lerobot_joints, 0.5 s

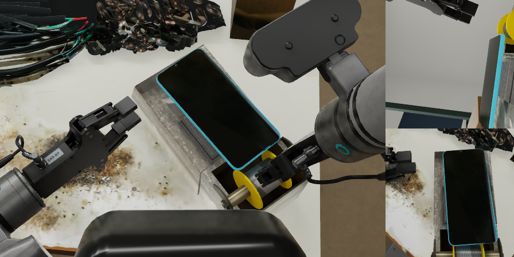R joints 77 55 -97 -123 -68 -106 242, 234 -139 198, 21 12 -97, 56 -83 2, 64. L joints 27 -115 103 116 71 49 -8, 306 47 156, 63 -77 3, -9 -11 -99, 25. Camera 9 0 768, 41 -5 -91, -3 -100 4
{"right_j1.pos": 76.8, "right_j2.pos": 55.5, "right_j3.pos": -97.0, "right_j4.pos": -122.6, "right_j5.pos": -67.6, "right_j6.pos": -106.4, "right_j7.pos": 241.6, "right_grip.pos": 100, "left_j1.pos": 27.4, "left_j2.pos": -114.8, "left_j3.pos": 103.2, "left_j4.pos": 115.5, "left_j5.pos": 71.0, "left_j6.pos": 49.5, "left_j7.pos": -8.0, "left_grip.pos": 39}

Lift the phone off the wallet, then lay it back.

{"right_j1.pos": 81.3, "right_j2.pos": 58.6, "right_j3.pos": -104.1, "right_j4.pos": -116.0, "right_j5.pos": -66.7, "right_j6.pos": -106.5, "right_j7.pos": 239.0, "right_grip.pos": 100, "left_j1.pos": 20.9, "left_j2.pos": -111.2, "left_j3.pos": 104.4, "left_j4.pos": 113.4, "left_j5.pos": 71.0, "left_j6.pos": 47.0, "left_j7.pos": -2.7, "left_grip.pos": 39}
